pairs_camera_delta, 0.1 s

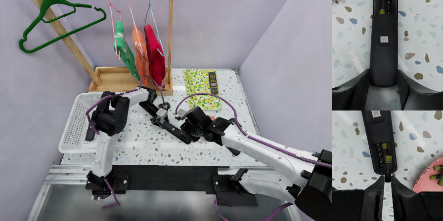R 125 131 645, -30 17 94, 68 -65 33, 9. L -4 82 732, 74 66 14, -56 72 -41, 46. Camera 703, 0 -47 -88

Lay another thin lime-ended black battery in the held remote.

R: position x=-14 y=+0 z=+2 rotation rx=-0.5 ry=-2.9 rz=-3.5 grip=-9 | L: position x=+0 y=+0 z=+0 rotation rx=-0.1 ry=+0.0 rz=+0.0 grip=-46
